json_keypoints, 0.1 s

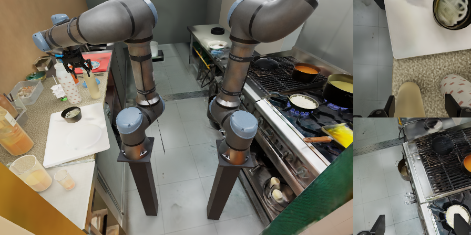R 378 -474 698, 48 2 -88, -1 -100 -3, 88. L 347 619 199, 0 2 -100, -33 94 1, 68. Camera -564 3 728, 74 5 -67, 6 -100 -1
{"right": {"points": [320.7, -476.5, 803.5, 378.6, -420.0, 699.9, 378.0, -527.5, 696.7]}, "left": {"points": [346.8, 617.1, 319.2, 333.0, 660.6, 199.8, 361.8, 577.4, 198.6]}}

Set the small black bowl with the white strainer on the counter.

{"right": {"points": [320.7, -476.4, 803.6, 378.6, -419.9, 699.9, 378.0, -527.5, 696.7]}, "left": {"points": [239.2, 611.3, 254.0, 225.4, 662.2, 137.5, 250.1, 577.8, 131.1]}}
